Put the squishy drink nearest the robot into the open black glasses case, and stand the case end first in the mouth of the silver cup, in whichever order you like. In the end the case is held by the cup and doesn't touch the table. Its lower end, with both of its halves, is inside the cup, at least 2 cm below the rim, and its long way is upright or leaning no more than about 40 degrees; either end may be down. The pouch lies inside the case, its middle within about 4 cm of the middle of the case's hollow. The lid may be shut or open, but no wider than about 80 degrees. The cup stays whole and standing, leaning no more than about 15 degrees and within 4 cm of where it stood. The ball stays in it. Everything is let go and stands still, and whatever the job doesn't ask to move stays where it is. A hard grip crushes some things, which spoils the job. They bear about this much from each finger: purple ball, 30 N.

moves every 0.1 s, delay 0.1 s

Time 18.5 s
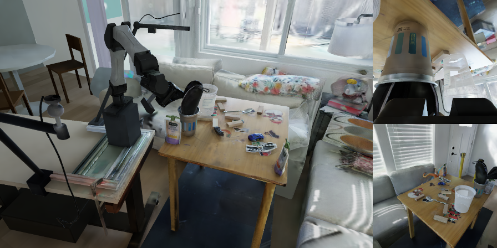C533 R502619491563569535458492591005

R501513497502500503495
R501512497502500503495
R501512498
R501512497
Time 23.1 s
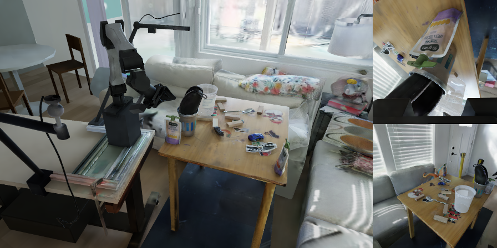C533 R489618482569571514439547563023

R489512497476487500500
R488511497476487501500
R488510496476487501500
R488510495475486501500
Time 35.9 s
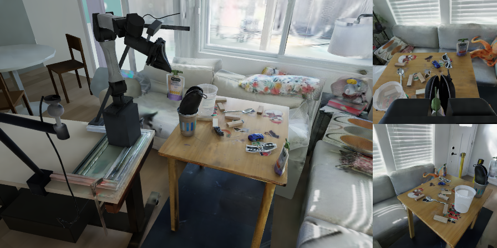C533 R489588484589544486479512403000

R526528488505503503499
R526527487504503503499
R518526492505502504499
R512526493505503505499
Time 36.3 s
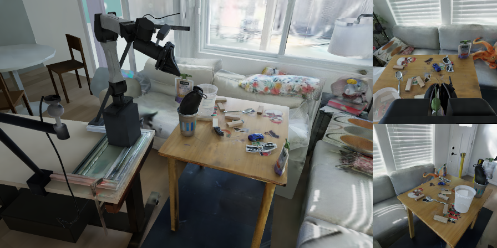C533 R497592482589543486479512403000

R510525493504503505499
R511525493504502505499
R510526493504502505499
R508523493504502504499
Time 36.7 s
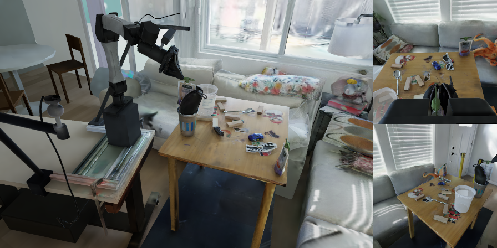C533 R500596481588546486478513403000

R505521495503501504499
R504522496504501505499
R504525496504501506499
R504526496504501507499
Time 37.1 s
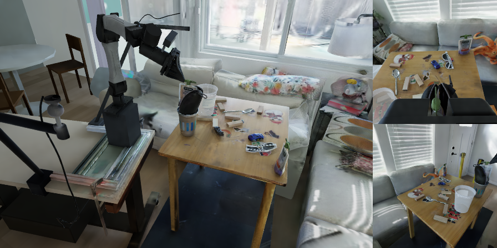C533 R501597480587547486477514404000

R503524497504501506499
R502520497503501505499
R501517497502501504499
R501516497503501504499
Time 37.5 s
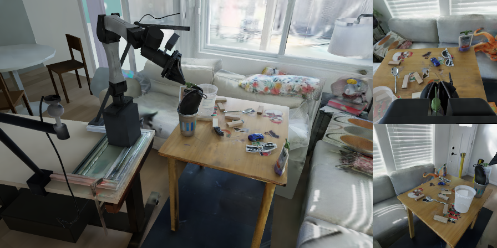C533 R501600480586549486476514404000

R501516498503500504499
R501516498503500504499
R501514498502500503499
R501508499
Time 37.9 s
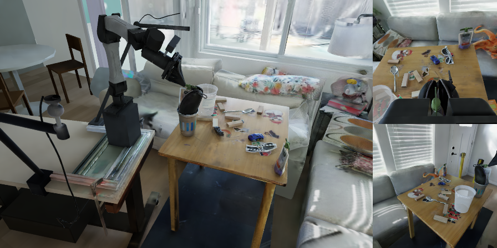C533 R501602480585551487476516404000

R500505500
R500503500
R500503500
R500503500
R500502500
R499502500
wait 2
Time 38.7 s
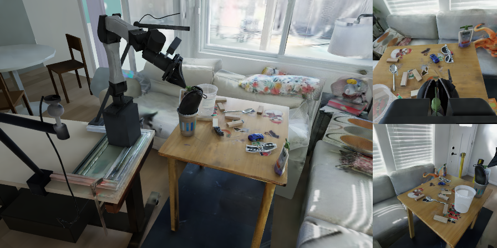C533 R502603480584552487476515404000

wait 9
R500502501
hold
hold
hold
hold
R500499500500500500514
R500499500500500500511
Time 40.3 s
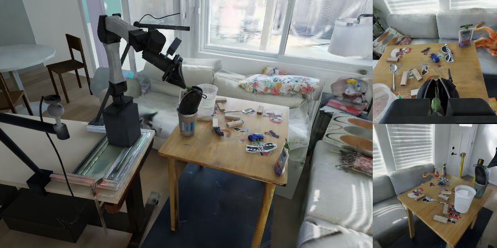C533 R501604480584552487476515404002

R500499500500500500509
hold
hold
hold
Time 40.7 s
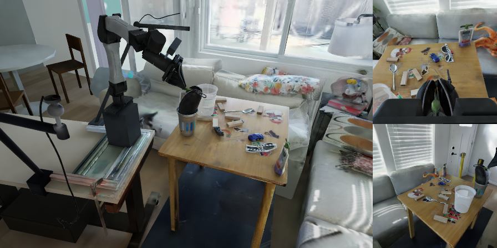C533 R501604480584552487476515404010

hold
R487489502
R473479505
R458464508499500499534
R450447506495500495534
R467449504493499493519
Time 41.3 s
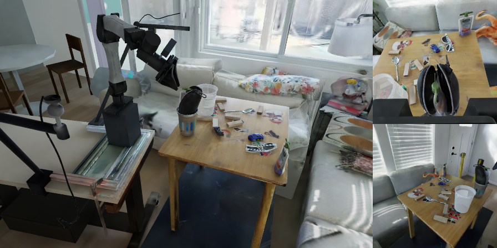C533 R489602483581558490473521406045

R487460501492497493500
R498476502494497495500
R498487502497498497500
R498487501497499498500
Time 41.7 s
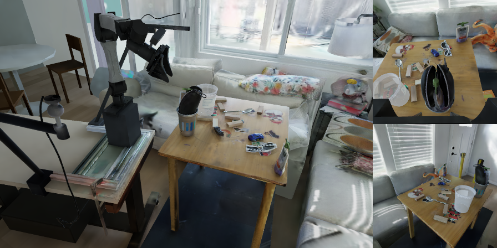C533 R486595483583554488475517405044

R498488501498500498500
R498488500498500498500
R498488499497500498500
R499490500
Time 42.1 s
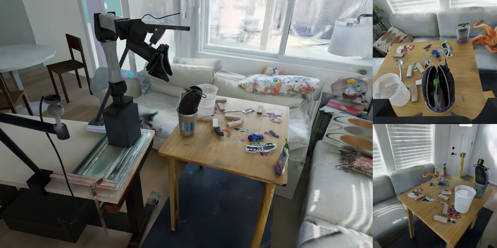C533 R486593482584553488476517404044

R499494501
hold
hold
R500502499
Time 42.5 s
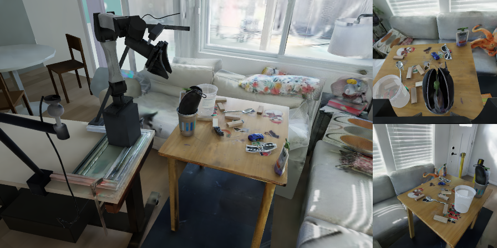C533 R486591483585552487476515404044

hold
hold
hold
hold
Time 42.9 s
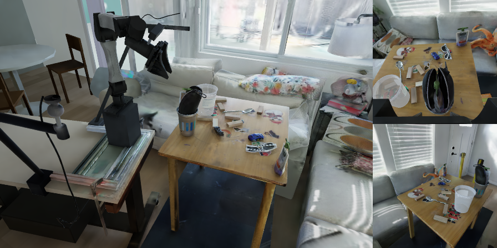C533 R486591483585552487476515404044

hold
hold
hold
hold
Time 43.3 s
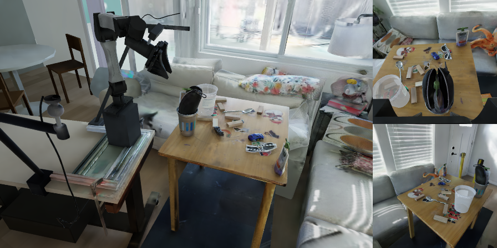C533 R486591483585552487476515404044

hold
hold
hold
hold
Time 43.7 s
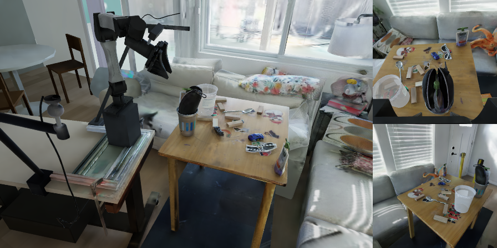C533 R486591483585552487476515404044

done
